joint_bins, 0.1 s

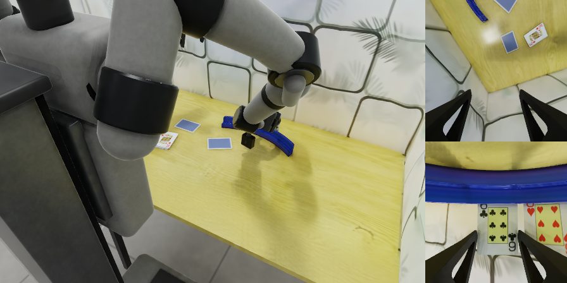R joints -59 27 -105 -75 -77 36 -46, 547 -172 93, 83 -24 -50, 27 96 0, 60. L joints -97 13 -107 -40 33 -14 -70, 555 140 303, 1 0 -100, -91 43 -1, 75. Camera -262 -383 644, 68 37 -63, 48 -88 0

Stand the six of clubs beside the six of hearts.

128 128 128 127 128 128 128 150 128 128 128 128 128 128 128 216
